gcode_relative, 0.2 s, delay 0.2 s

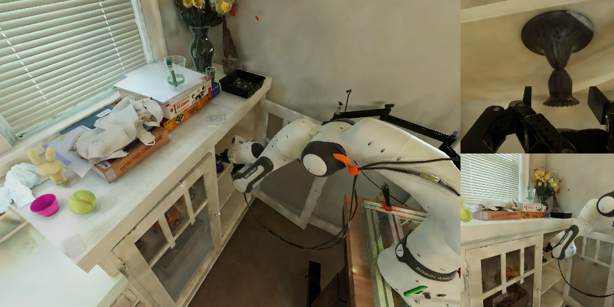R 741 -394 86, 67 -36 -65, 47 88 0, 64. Camera 427 396 932, 21 -69 -69, -96 -29 0

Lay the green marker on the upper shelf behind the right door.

G91 G1 X-18.4 Y8.6 Z14.0 A0.4 B0.8 C0.0 S63.6
